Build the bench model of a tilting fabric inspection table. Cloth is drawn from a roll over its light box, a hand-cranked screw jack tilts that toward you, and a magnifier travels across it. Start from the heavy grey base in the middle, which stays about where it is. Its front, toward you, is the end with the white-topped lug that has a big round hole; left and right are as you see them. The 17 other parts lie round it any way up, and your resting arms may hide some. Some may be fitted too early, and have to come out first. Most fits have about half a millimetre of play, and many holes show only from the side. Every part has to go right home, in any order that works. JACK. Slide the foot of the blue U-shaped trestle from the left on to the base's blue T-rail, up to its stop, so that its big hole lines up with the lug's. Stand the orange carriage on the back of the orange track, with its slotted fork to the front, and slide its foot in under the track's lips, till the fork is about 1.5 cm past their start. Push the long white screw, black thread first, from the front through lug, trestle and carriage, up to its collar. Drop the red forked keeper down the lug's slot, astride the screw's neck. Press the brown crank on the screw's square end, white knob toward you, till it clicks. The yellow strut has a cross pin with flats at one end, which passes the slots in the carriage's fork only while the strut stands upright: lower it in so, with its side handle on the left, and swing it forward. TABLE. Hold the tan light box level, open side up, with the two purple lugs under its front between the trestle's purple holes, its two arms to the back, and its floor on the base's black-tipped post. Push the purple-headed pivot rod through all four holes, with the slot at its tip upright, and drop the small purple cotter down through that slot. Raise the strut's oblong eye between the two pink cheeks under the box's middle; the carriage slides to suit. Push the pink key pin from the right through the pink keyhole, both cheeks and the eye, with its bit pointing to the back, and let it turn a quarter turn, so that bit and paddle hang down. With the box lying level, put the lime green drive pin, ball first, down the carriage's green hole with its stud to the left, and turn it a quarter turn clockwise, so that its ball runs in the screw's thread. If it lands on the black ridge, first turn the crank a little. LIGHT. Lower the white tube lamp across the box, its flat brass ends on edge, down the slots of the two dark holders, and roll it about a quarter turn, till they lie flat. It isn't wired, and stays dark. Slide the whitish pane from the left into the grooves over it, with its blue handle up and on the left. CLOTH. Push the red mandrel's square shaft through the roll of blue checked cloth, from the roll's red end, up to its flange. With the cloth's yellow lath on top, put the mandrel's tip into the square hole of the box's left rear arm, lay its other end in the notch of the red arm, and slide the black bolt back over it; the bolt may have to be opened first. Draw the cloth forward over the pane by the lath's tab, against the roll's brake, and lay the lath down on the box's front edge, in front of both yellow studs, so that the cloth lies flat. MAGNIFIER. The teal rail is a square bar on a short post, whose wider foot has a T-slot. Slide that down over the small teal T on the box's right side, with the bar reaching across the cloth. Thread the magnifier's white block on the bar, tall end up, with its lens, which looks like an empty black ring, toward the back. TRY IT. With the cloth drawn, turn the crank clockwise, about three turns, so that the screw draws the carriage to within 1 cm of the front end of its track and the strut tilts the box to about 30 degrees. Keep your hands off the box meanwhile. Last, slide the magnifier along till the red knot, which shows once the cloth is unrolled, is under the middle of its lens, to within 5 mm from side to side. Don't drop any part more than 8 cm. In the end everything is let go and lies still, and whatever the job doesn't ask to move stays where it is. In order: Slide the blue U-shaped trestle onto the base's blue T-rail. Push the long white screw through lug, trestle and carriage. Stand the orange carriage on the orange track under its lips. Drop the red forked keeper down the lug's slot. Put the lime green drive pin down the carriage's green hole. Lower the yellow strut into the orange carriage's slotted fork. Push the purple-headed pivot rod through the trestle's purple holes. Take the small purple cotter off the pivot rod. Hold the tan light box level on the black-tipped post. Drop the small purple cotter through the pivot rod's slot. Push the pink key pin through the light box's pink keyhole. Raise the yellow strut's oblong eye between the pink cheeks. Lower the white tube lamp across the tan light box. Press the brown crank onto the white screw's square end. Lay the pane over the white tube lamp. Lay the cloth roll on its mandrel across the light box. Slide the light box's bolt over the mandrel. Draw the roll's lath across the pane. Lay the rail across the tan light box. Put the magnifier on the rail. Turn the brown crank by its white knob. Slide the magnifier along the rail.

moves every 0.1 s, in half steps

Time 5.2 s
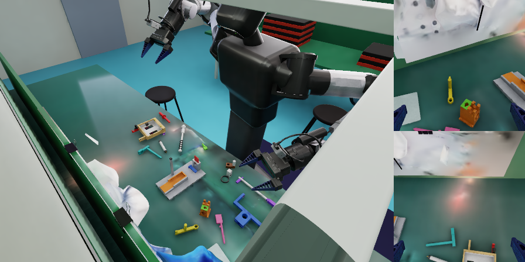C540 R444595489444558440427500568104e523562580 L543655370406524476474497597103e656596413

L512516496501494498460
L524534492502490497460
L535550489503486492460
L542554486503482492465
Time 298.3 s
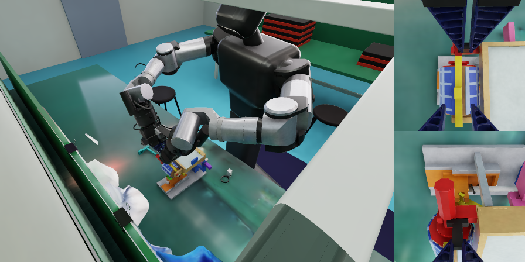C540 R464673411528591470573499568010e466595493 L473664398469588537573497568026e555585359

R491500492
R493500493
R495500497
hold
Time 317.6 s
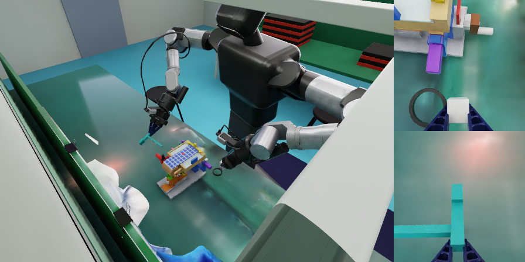C540 R436689464451565442426503567012e472592549 L527676404457581539567500574019e604580353

R518472490513500483490 L450452478500504500490
R518472490512502484490 L446454487499506502490
R519474488513502483490 L442456499499508502490
R519474488513500483490 L441458503499508502490
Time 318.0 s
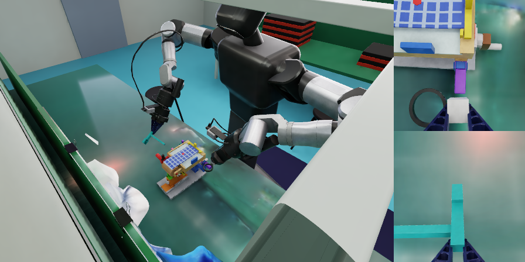C540 R441685463460577451428506569012e469583544 L516667403459581541571499571019e598579352

R519470486513500483490e491468480 L439468514499508502490
R524468484515500481490e492474479 L438478527499508502490
R519468481511502486490 L447484528501506503490
R524462477515502484490 L471490512
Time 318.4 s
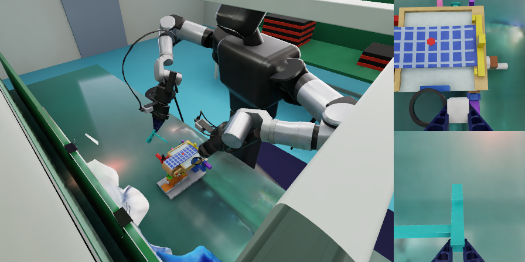C540 R447679460472587461430509571012e467576539 L506663407460581543574500567019e588583351

R537454476522500476490 L493496500
R515464476512498489490
R512464477510500492490e494498475
R530458479520502484490e491498461
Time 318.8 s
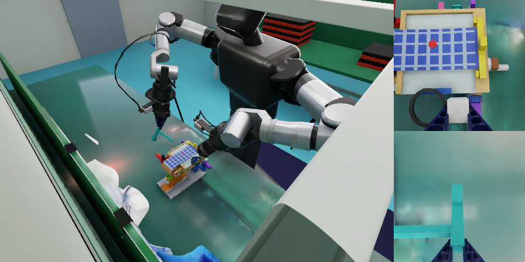C540 R453672457484595473431509572012e465572531 L505662407460581543574500567019e588584351

R526454467513500487490
R522456469515500488490
R530452472520500487490
R527452465516498489490
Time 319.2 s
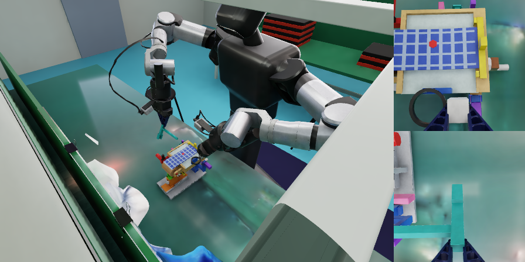C540 R461662451494599485432507573012e464569519 L505662407460581543574501567019e588584351

R529456466517500487490
R536458466522502483490
R524468470516500489490
R523476472517500487490
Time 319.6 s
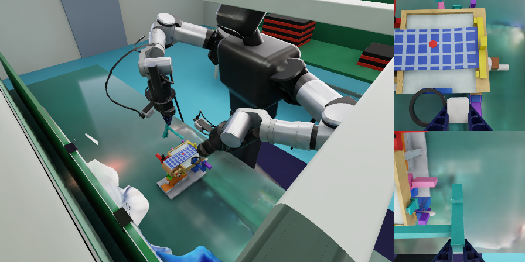C540 R468655445505600500432504573012e465568503 L505662407460581543574501567019e588584351

R537476471525500480490e513524413
R542480463525502480490e521530404
R536490469522502481490
R523494479516502486490
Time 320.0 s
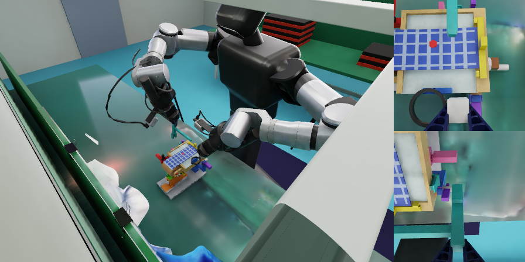C540 R476652439519597517432501573012e469573486 L505662407460581543574501567019e588584351

R515502484510502492490
R514510485508500495490
R515512488507500497490
R510510492505502496490
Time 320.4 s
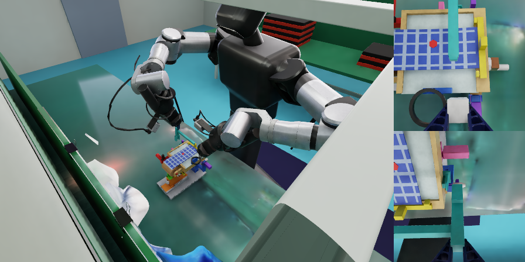C540 R479653436523595522432500574012e472576479 L505662407460581543574501567019e588584351

R508508495
R508508495504500498490e513492480
R508506495e517492477
R500504496504500500490
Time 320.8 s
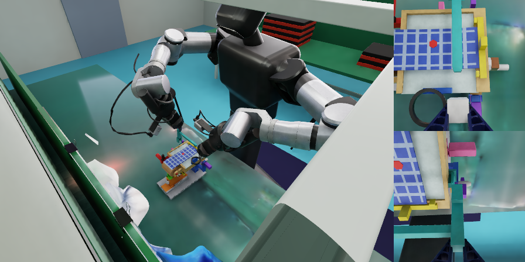C540 R481655435525594524432499574012e474576475 L505662407460581543574501567019e588584351

R503504495
R505506496504500498490
R502504501
hold
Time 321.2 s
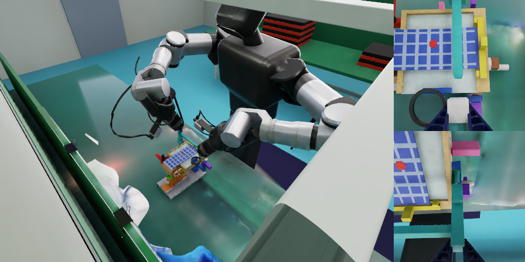C540 R482655434526593525432499573012e476577473 L505662407460581543574501567019e588584351

hold
hold
R498506499
R498510499498502499490
R500508500
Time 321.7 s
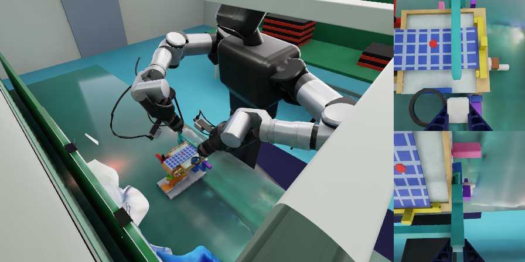C540 R482657434527593525433499574012e476578473 L505662407460581543574501567019e588584351

R499506502
R500508500
R500510500e505492496
R498510499e506490494
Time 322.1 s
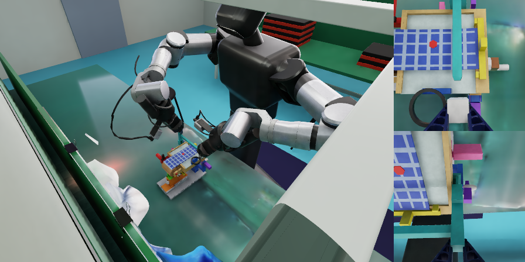C540 R482658434527593524433500574012e476578473 L505662407460581543574501567019e588584351

R497508501
R498508499
R500504500
hold
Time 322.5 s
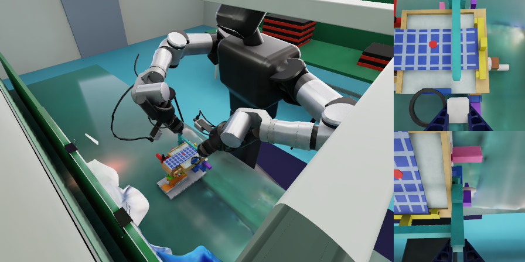C540 R482659434527593525433500574012e476578472 L505662407460581543574501567019e588584351

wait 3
R500506500
R500510500
R500508500
R500508500
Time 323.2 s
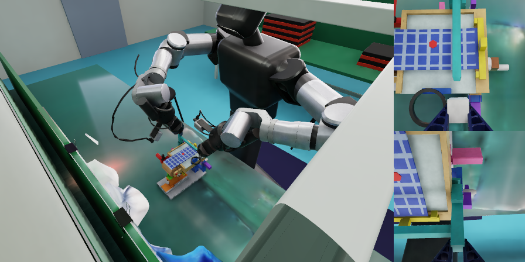C540 R482661434527593525433500574012e476578472 L505662407460581543574501567019e588584351

R500510500
R501508498
R501508498
R500510500502502501490
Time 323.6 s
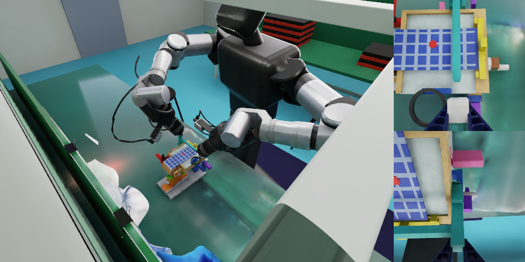C540 R482662434527593525433499574012e476579472 L505662407460581543574501567019e588584351

R500510500
R500504500
hold
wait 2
L494502506499502497490
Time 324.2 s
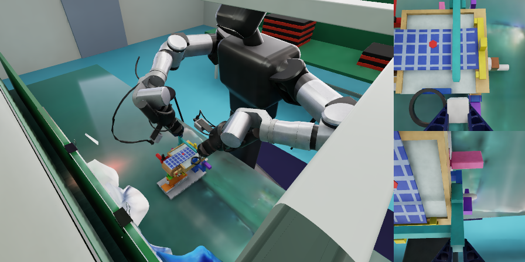C540 R482663434527593525434499575012e477580472 L505662407461581543574500567019e587584351

L489502510
L485502512
L486504510500504500490
L493504507
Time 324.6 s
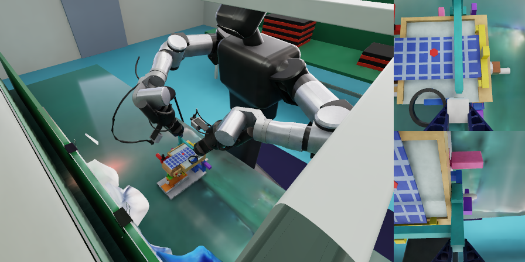C540 R482663434527593525434499575012e477580472 L502662409462581544575500566019e584586351

L497502505
L497502508
L496502510
L497502508
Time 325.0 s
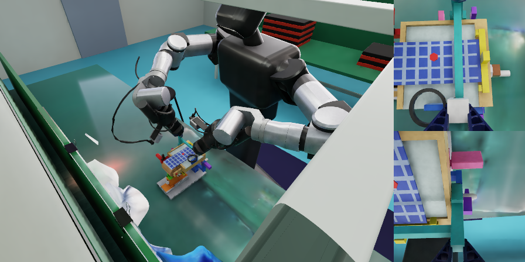C540 R482663434527593525434499575012e477580472 L501662410462581544575500566019e582586351

L496502507
L496502507
L495502508
L495502508
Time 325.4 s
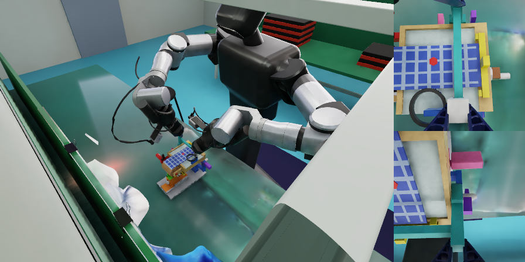C540 R482663434526593525434499575012e477580472 L500662412462581544576500566019e581587351

L497502505
hold
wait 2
L496502507
L491502511
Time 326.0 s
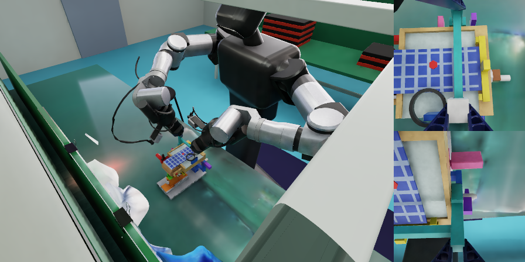C540 R482663434526593525434499575012e477580472 L499663413462581544575500566019e579587351

L495500508
L496500507
L495502508
L495502508
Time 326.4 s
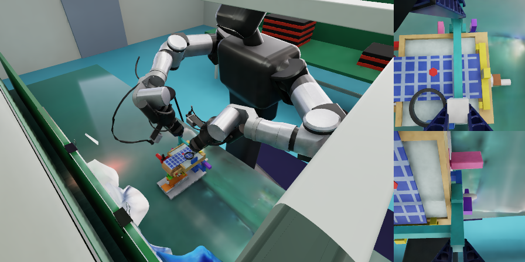C540 R482663434526593525434499575012e477580472 L498662414462581544576500566019e577588351

L496502507
L493500507
L492500509
L497502505
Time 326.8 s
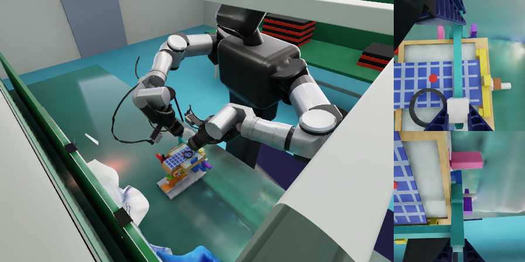C540 R482663434526593525434499575012e477580472 L496662416462581544576500565019e575589352

hold
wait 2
R500500500500500500515 L500502500500500500521
R500500500500500500515 L500502500500500500521
R500500500500500500512 L502500501500500500516
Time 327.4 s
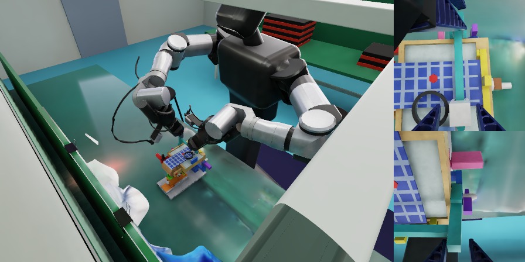C540 R482663434527593525434499575024e477580472 L496663416462581544576500565037e575589352

hold
hold
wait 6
R496484495 L505488492
R491468492 L511474486
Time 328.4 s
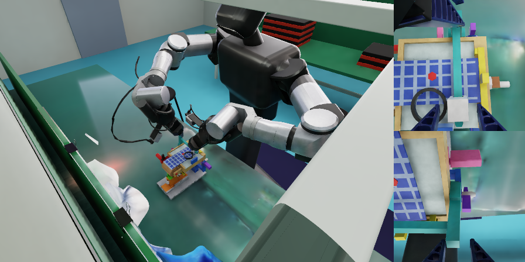C540 R481661434527593525434499575025e477579472 L498661415462581544575500566038e577588352

R493462496501514498500 L520476472506492494462
R498462506504528493500 L526482462512484489462
R501476517507534493500 L524504458517478485478
R504492519507536493500 L517518466520476484500
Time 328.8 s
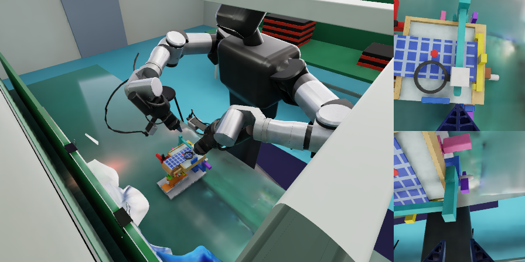C540 R482655435535591523450498587025e475577475 L503660409464580548567486573000e584585351

R510500521508534491500 L515528469519474481500
R510502518508536491500 L512528470519474481500
R513504517508536491500 L510532473519474481500
R513506517508536491500 L507536474518474483500
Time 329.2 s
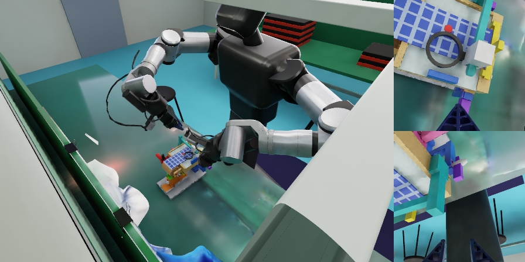C540 R484655439547587517475495597025e470578483 L505666403465578553549467581000e587587351

R515508517508536491500 L503540481518476483500
R517510518508536491500 L500542481519476481500
R521512516509536494500 L498544485519474481500
R524512515509536494500 L496546483519474481500
